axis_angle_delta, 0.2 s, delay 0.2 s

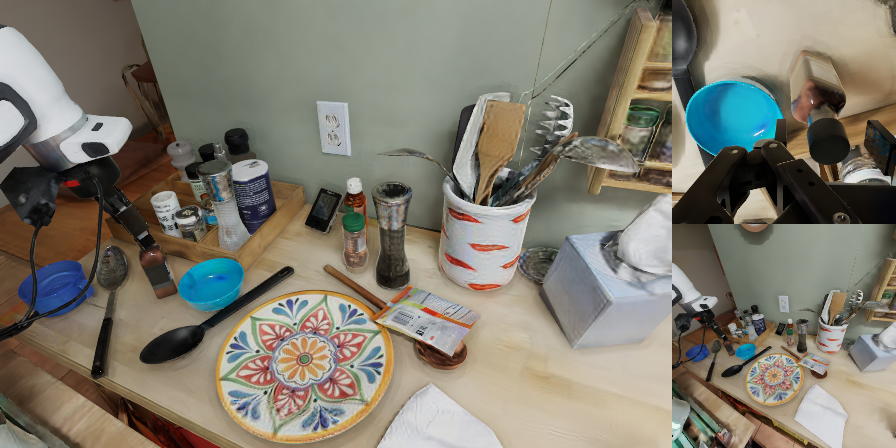R 342 47 137, 19 -6 -98, 28 96 0, 60. Camera 35 -551 535, 68 44 -58, 49 -87 -8

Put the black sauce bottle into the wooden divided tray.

position: 0.0 0.0 0.1; rotation: 0.16 -0.74 -0.66 0.1; gripper: 2.0
